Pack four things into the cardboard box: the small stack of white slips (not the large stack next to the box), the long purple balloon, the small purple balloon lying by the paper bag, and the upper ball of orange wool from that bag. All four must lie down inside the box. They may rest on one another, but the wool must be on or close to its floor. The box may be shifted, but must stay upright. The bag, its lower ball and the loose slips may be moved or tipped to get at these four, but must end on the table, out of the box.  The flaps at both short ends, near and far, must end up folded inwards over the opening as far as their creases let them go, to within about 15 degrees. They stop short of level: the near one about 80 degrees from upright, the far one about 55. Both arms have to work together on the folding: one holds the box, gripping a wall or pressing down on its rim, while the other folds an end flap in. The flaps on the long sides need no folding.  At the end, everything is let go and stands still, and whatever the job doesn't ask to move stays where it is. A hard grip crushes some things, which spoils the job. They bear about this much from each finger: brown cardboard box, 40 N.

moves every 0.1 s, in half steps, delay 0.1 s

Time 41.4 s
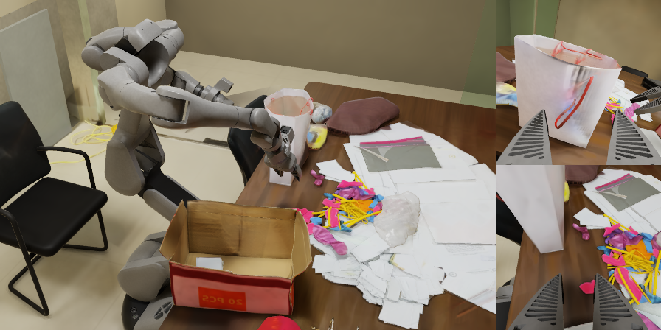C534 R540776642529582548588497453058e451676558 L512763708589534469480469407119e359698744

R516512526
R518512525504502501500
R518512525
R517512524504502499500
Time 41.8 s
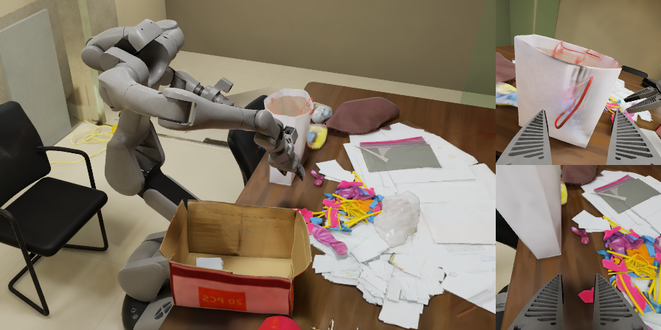C534 R543779646530582550587497451058e454678561 L512763708589534469480469407119e359698744

R516512526
R516512526504504499500
R518512525
R518512525
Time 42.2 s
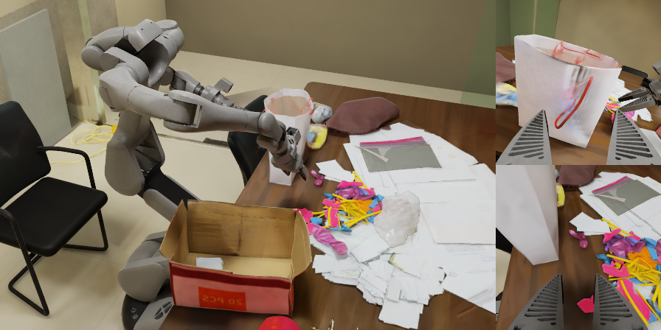C534 R547782650531581550586497450058e457681563 L512763708589534469480469407119e359698744

R518510525504502499500e514528514
R516510526e510530511
R513520519
R515518518502502499500
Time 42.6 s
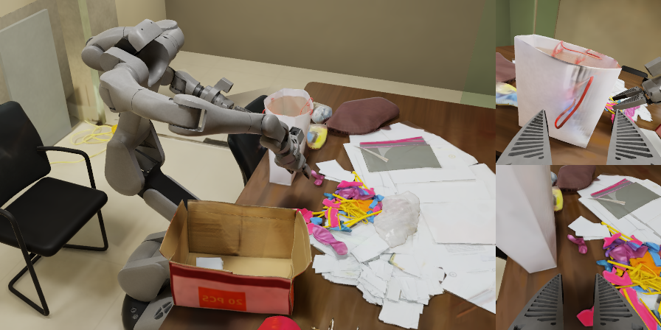C534 R550784655532579551586498449058e460686566 L512763708589534469480469407119e359698744

R518514521
R519514523502502499500
R518512525504502499500
R516512526
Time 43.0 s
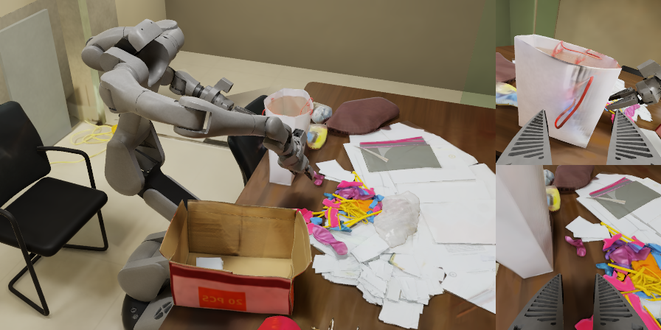C534 R553787659533579551585498448058e463689569 L512763708589534469480469407119e359698744

R518512525504504501500
R518510527
R516512526
R515512524504502499500
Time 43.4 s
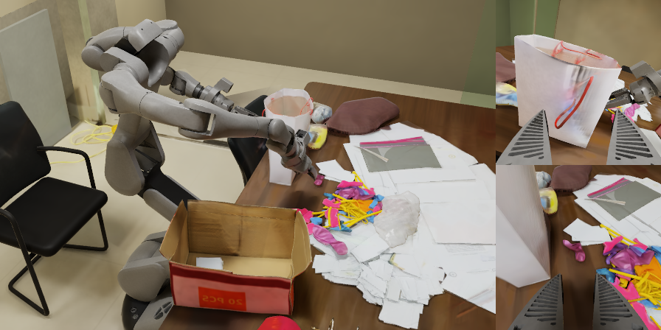C534 R557790663534578552584499446058e465693573 L512763708589534469480469407119e359698744

R515514524e506528517
R515516524
R511522519
R511520519500500500500
